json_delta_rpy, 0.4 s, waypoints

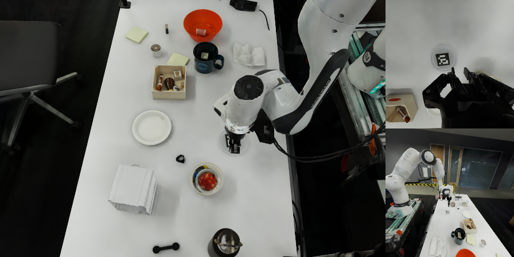R 499 196 92, 0 0 -100, 12 99 0, 34. Camera 659 591 1012, -3 -45 -89, -100 6 0

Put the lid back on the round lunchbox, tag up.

{"arm": {"position": {"x": -14.4, "y": 4.1, "z": -55.9}, "rotation": {"roll": 0.0, "pitch": 0.0, "yaw": -0.1}, "grip": 0.38}}
